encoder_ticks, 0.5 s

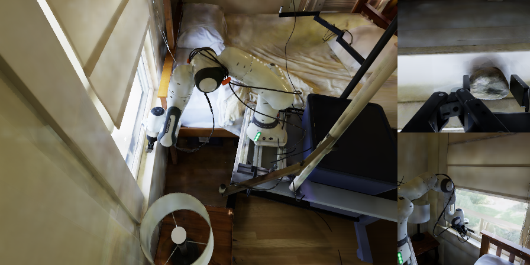R joints 19 58 -2 -106 11 182 -7, 627 180 -86, 28 8 -96, -25 97 0, 53. Camera 130 804 991, 17 -60 -78, -96 -27 0
2262,2709,2030,837,2171,4119,1973,53

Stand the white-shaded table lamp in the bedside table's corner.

2340,2614,1981,716,2210,4157,2011,88
